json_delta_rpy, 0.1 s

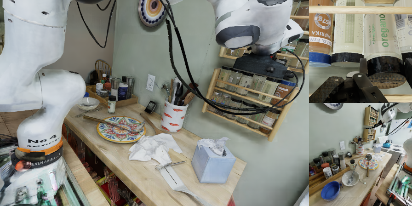R 679 -361 452, 83 5 -56, -8 100 -2, 46. Camera -86 -517 503, 69 62 -37, 71 -68 18

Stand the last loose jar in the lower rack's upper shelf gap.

{"arm": {"position": {"x": 1.6, "y": 0.3, "z": -1.5}, "rotation": {"roll": -0.1, "pitch": 0.9, "yaw": 0.0}, "grip": 0.25}}
